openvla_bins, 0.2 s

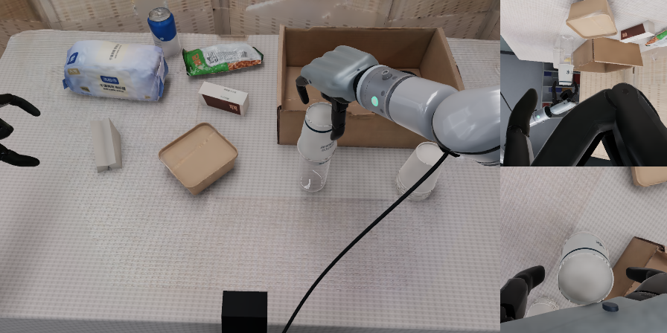R 116 -81 674, -15 63 77, -45 -73 51, 79, tips -3 88 132, -11 151 143, -18 80 87, -32 84 75, -49 86 65. L -337 -46 641, 88 2 47, -28 -77 57, 93, tips 25 72 138, 40 153 144, 31 82 79, 47 86 69, 60 82 58. Camera 729, -4 -55 -84

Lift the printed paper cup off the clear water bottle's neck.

128 129 130 128 128 128 196 128 128 128 128 128 128 128 128 128 128 128 128 128 128 128 128 128 128 128 128 128 228 128 128 128 128 128 128 128 128 128 128 128 128 128 128 128
